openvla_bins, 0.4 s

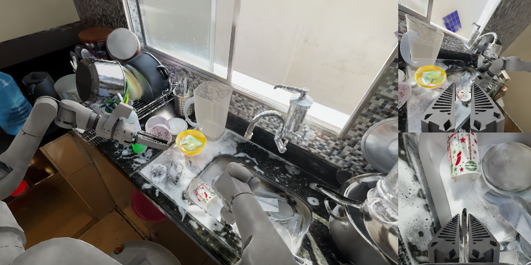R 119 372 885, -2 70 72, 82 -40 42, 25. L -133 44 823, 91 32 27, 18 28 -94, 48. Camera 930, 0 -71 -71

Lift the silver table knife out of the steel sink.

129 130 127 128 128 128 55 128 128 128 128 128 128 101
